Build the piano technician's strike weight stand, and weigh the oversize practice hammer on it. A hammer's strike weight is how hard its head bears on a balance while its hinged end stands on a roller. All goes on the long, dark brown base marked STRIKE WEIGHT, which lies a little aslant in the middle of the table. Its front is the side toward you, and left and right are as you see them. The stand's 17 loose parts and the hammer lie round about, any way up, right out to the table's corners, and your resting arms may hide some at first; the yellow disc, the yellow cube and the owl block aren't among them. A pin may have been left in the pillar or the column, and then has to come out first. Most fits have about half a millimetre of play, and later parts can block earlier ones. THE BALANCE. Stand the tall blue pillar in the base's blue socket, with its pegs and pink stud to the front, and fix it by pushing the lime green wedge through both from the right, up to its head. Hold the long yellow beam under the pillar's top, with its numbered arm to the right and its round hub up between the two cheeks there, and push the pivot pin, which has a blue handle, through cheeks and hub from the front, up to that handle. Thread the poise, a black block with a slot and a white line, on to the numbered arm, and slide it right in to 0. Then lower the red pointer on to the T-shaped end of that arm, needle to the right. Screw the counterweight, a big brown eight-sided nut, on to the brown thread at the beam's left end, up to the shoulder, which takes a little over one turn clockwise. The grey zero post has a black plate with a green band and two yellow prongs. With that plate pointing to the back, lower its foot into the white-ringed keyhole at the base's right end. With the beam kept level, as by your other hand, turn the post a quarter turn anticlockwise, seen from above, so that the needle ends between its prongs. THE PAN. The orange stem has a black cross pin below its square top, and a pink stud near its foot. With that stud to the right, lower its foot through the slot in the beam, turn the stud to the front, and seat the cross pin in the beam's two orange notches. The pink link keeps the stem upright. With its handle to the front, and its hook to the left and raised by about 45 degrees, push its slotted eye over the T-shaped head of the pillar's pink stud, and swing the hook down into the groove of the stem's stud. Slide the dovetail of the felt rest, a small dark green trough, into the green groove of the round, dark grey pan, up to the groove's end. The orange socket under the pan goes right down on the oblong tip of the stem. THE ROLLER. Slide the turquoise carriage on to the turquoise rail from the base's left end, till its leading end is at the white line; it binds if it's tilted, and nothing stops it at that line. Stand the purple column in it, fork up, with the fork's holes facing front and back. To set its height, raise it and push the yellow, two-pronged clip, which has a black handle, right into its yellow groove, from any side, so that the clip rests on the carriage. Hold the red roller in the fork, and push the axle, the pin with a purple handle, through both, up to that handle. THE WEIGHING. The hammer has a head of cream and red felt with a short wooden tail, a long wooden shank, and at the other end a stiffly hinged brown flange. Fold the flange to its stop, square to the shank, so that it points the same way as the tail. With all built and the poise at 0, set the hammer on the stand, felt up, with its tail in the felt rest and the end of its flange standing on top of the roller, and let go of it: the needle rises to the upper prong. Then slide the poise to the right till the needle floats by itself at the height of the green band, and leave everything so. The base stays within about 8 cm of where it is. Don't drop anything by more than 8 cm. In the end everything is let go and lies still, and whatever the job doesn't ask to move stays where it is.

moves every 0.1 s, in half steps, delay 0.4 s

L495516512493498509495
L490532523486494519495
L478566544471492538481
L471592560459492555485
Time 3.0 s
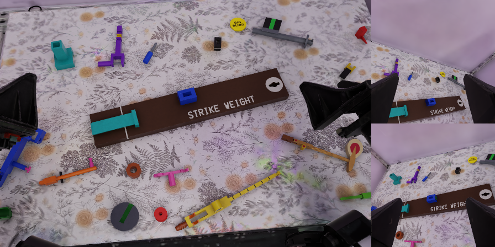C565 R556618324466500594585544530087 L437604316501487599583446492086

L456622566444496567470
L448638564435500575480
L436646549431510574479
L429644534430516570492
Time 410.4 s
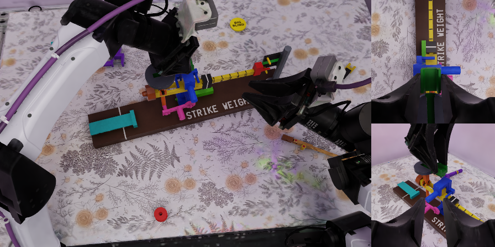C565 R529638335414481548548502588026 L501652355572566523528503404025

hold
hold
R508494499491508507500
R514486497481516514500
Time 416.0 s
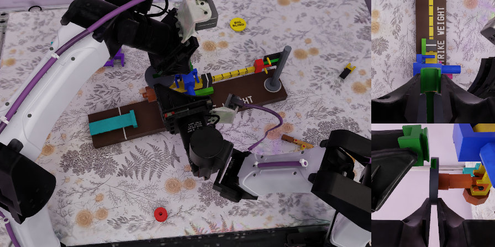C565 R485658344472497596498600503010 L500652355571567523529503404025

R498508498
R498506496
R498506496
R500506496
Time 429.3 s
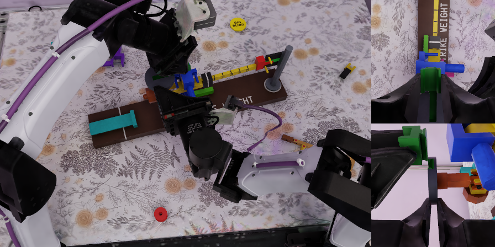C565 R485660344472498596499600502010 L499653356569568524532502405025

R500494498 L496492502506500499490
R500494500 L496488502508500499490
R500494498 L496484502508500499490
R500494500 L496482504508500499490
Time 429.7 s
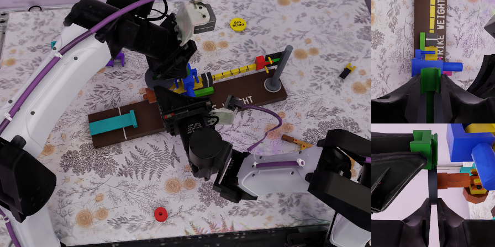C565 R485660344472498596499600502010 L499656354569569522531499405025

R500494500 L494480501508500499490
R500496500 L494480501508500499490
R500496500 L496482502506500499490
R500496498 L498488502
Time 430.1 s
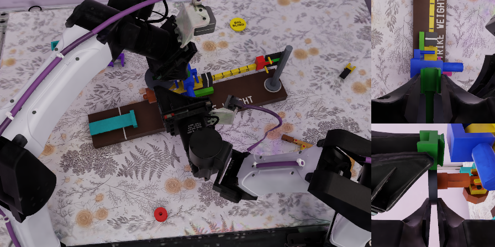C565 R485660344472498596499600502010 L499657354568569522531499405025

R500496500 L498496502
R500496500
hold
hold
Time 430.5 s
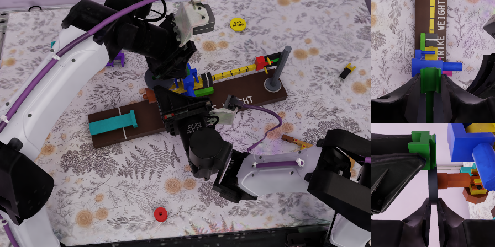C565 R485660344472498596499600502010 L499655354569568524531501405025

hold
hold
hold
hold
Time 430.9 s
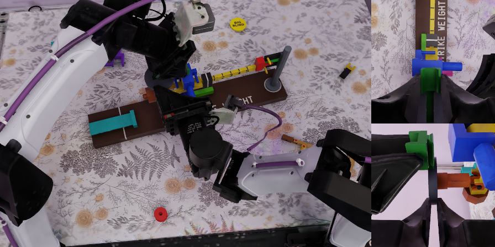C565 R485660344472497596499600502010 L499654354569568524531502405025

L500498502
L498496500502500502490
L498496502
L498496500
L498496502
L498496502
L496496502
L496496502
L498496502
L498496500
L500496500
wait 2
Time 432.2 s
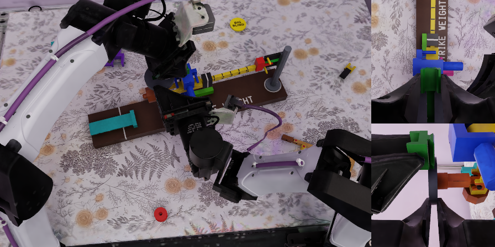C565 R485660344472497596499600503010 L498655354569568524531503405025

hold
hold
hold
L496502500
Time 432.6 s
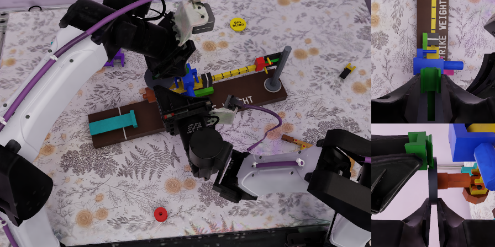C565 R485660344472497596499600503010 L498654355569568524531503405025

L492502497
L494502497
L494502497
L494502497
L494502497
L494502495
L494502495
L496502496
L496502496
L496502496
L498502496
L498504496
L498504496
L498504496
L498504496
L498504496
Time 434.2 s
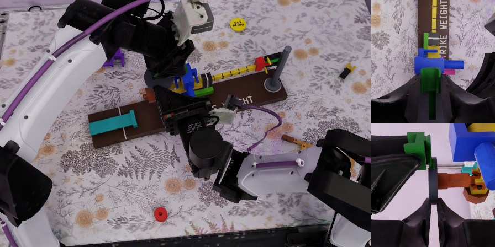C565 R485660344472497596498600503010 L498654355569568525531504405025

L498504496
L496504496
L496504496
hold
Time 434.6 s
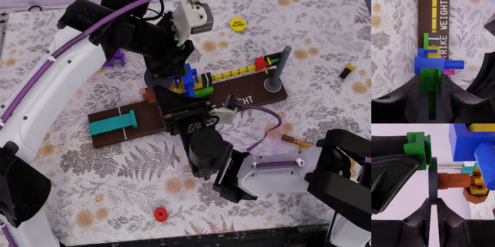C565 R485660344472497596498600503010 L498654355569568525530504405025

hold
L504500498
L504500498
L504500498
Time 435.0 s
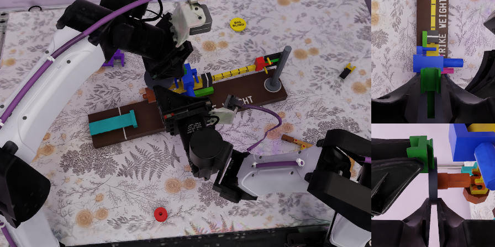C565 R485660344472497596498600503010 L497654354569568524531503405025

hold
L498500500
L494502499
L490502499
L490502495
L488502495498500500490
L488502495
L486504495496502498490
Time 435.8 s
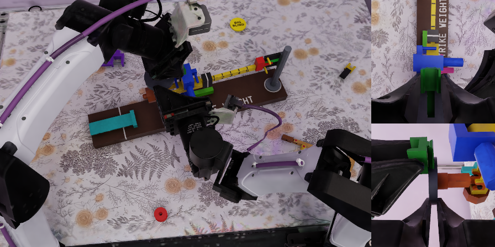C565 R485660344472497596498600503010 L497654354569568525531503405025

L486504495
L490504495
L494504497
L498504498
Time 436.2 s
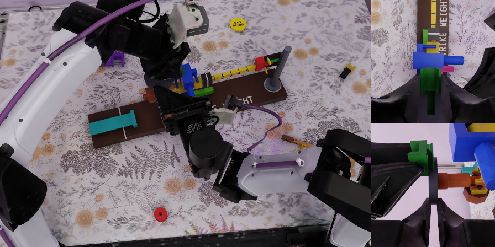C565 R485660344472497596498600503010 L496654354569568525531504405025

hold
hold
hold
hold
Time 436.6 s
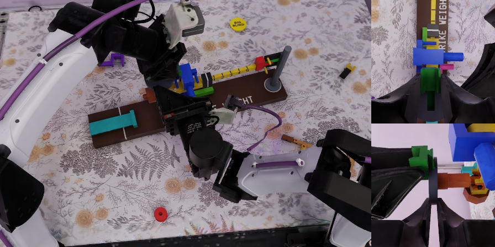C565 R485660344472497596499600503010 L494654353569568525531503405025

hold
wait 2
L492502497
L488502495
L482504494
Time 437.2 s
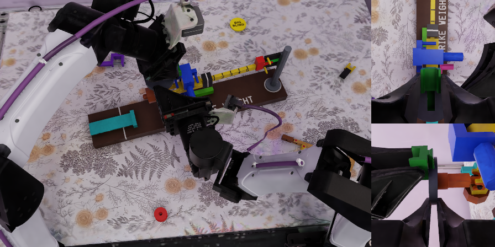C565 R485660344472497596499600502010 L494654353570567524530503405025

L479502492
L475504492
L471504491
L467504491497498506490
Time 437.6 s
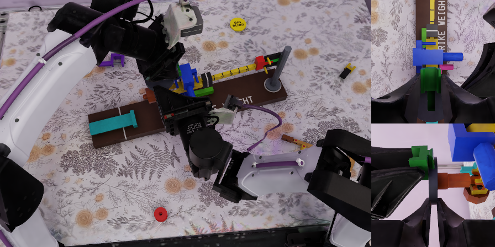C565 R485660344472497596499600503010 L494654353571567524530502405025

L463506489497496508490
L459506488495496508490
L455506488497496508490
L451506488495496510490
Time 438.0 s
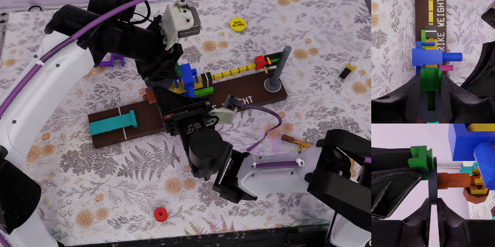C565 R485660344471497596500600503010 L494654353573565523528503404025

L445508487495494512490
L443508487495492512490
L439510487495492514490
L439510487493490515490
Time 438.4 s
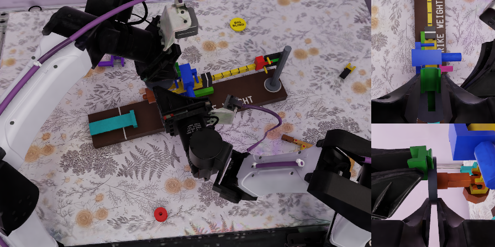C565 R485660344471497596499600503010 L494654353574563523527503404025

L439512487493490515490
L441514487490488517490
L441514487490488517490
L441514489490488517490
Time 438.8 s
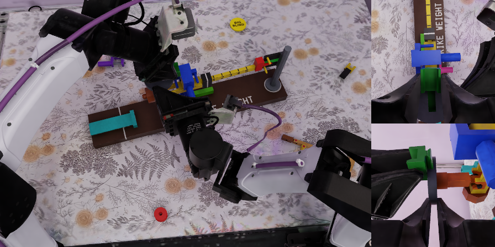C565 R485659344471497596499600503010 L494653352576561522525504403025

L441514489490488517490
L441514489490488517490
L441514489490488517490
L441514489490486517490
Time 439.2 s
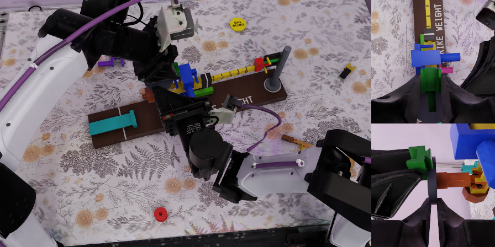C565 R485659344471497596499600503010 L494653352577560521524504403025

L441514489490486517490
L441514489490486517490
L441514489490486517490
L441514489490486517490
L500500500500500500490
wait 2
L494500499
L494500499
L494500499
R502500500500500498517 L494500499
R502500500500500498517 L496500500
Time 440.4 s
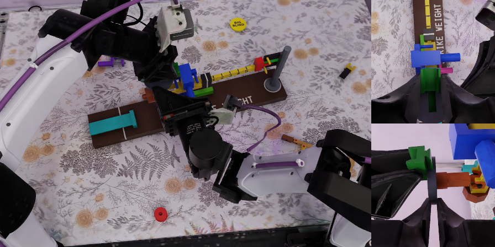C565 R485660344471497596498600503010 L494653352577560521524504403025

R502500500500500498515 L500500498498498504490
R502494500 L508498501497496506490
R502492500 L516496503499494508490
R502490500 L516496505497492510490
R502490500 L517496510497492510490
R502490500 L519498512497490510490
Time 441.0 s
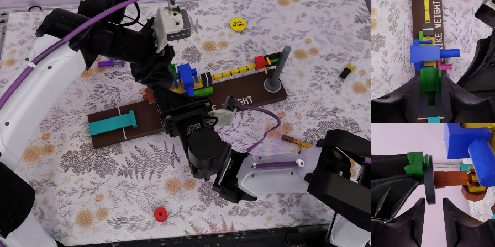C565 R485661344471499596498600500026 L492654352576561520524502403025

R500492500 L521504516495490508490
L523510516495490510490
L523512516495492506490
L521512516498494504490
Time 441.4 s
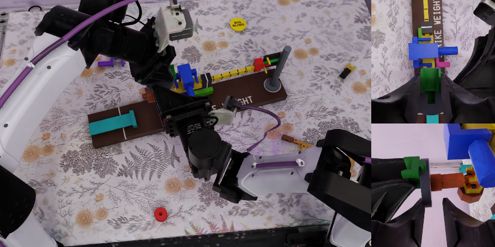C565 R485660344471499596498600501026 L492653351574564521526503403025

L521510516
L521508516
L521508516
L519508514
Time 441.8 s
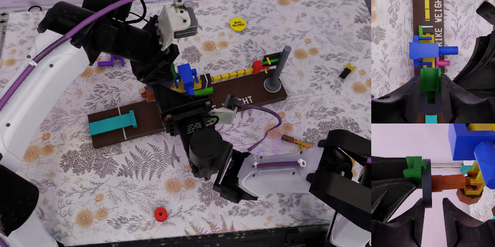C565 R485660344471498596499600502026 L492653351571567522528502404025

L515504511
L509496509
L507492507
L507492507
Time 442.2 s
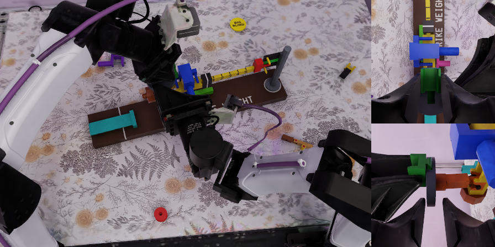C565 R485659344471497596498600502026 L493654351570568522529501404025

L507492507
L507492507
L504494504
L502494504
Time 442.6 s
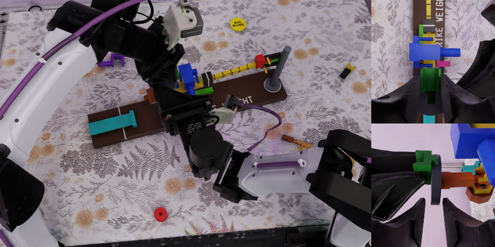C565 R485659344471497596498600503026 L493655352569569522531500405025

hold
hold
hold
hold
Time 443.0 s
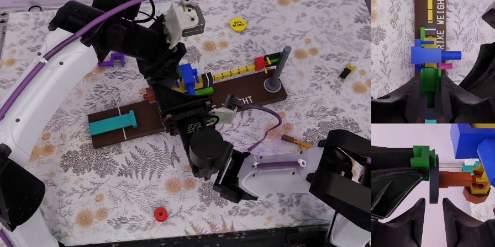C565 R485659344471497596498600503026 L494654353570568523530502405025

hold
R501502492 L492502499
R501504484 L486502499498498500490
R504504478 L484502499
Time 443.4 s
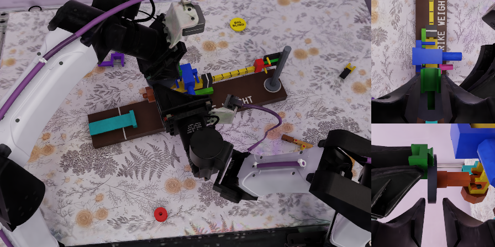C565 R485659344471497596498600503026 L495654353570568524530502405025

R506502474 L484502497
R506494478 L484502497
R506490478 L484502495
R506492476 L482502494500498500490
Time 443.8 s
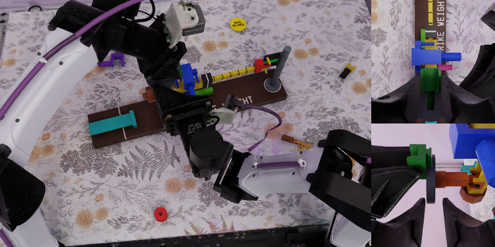C565 R485660344471498596499600502026 L495654353570567523530502405025

R506492476 L482502494
R508492475 L479502492
R508488475 L479502492
R510482483 L479504490
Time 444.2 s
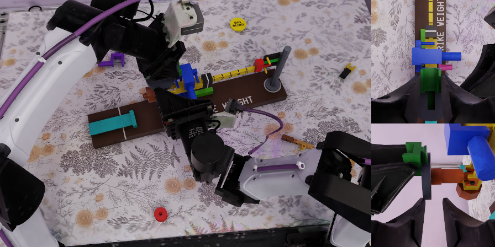C565 R486661342471498596499600502026 L495654353571567523530501405025

R507478487 L479502490
R507480491 L481502490
R507482493 L481502490
R507482491 L481500490
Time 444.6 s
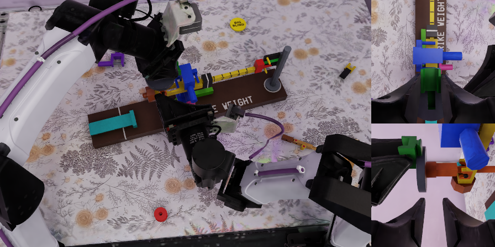C565 R486663339470499596500600502026 L494654353571566523530501405025

R505482490 L481500490
R505482492 L483500490
R502490496 L487498493
L492500495
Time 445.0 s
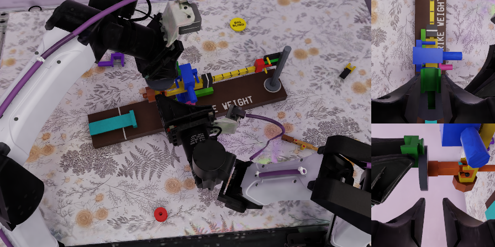C565 R486662339471498596500600502026 L494654353571566523530500405024

R500506500 L494504497
R500508500 L496508498
R498506500 L496508498
R498506500 L498506498
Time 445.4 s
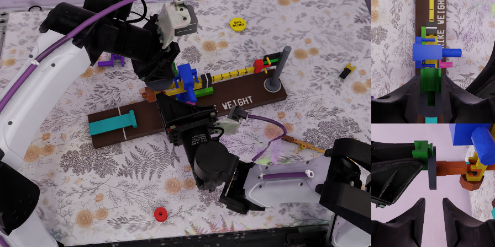C565 R487659338471497596497600503026 L492653352571566524530502405025

R498504500 L498506498
L498506498
L498506498
L498504498
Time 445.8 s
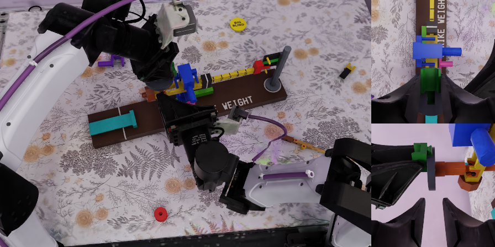C565 R487659338472497596498600503026 L492653352571566524530502405024

L498504498
L500504498
L500504498
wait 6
L494502497
L490502497
L488504495
L484504495
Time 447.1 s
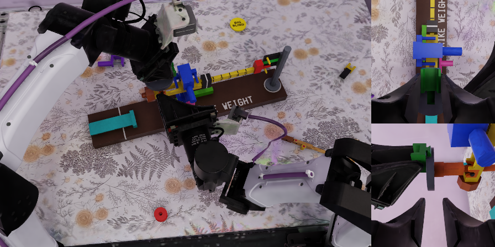C565 R487660338472497596498600502026 L492653352571566524531502405024

L483502492
L479500492
L477498492
L475498492
L473500492
L471502491
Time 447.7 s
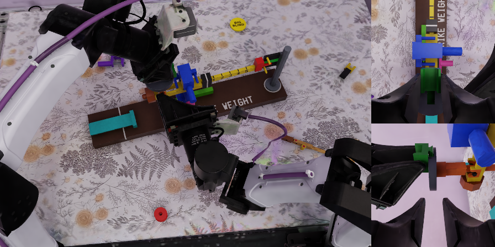C565 R487660338472497596498600502026 L492654352571566524530502405025

L469504491
L467504491496496502490
L471504491496496502490
L482496494
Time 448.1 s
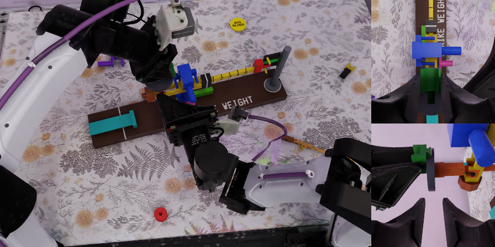C565 R487660338472497596498600502026 L491653352572565524529503404025

L488494495
L488494495
L488496495
L488494497
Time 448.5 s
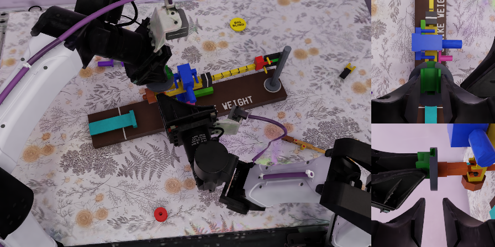C565 R487660338472497596498600502026 L489654351571566523530501405025

L488496497
L490498497
L494500497
hold
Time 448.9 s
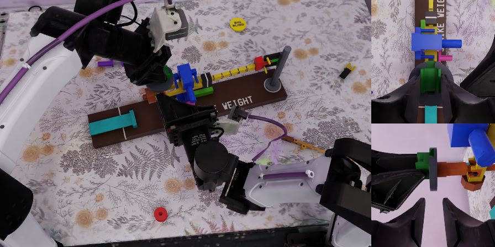C565 R487660338472497596498600502026 L488654351571566524530502405025

L498504498
hold
hold
hold
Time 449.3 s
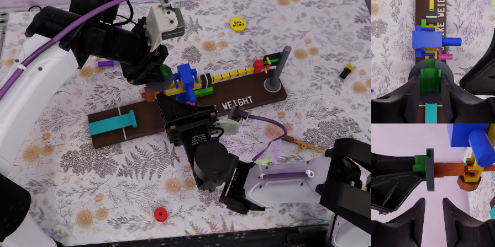C565 R487660338472497596498600502026 L487653351571566524530502405025

hold
hold
L496504500
L492504499
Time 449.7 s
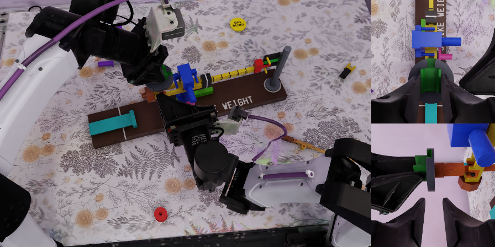C565 R487660338472497596498600502026 L487653351572566524530502405025

L490506499500498502490
L488506499
L490506499
L490506499
L492506499
L494506499
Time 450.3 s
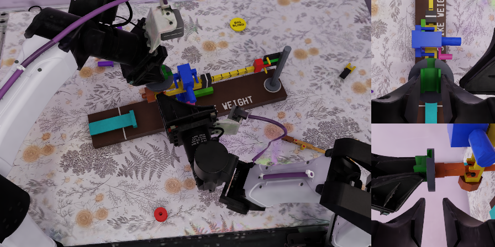C565 R487660338472497596498600502026 L487653351572565524530502405025

L494504501
L496504502
L496504502
L496504500
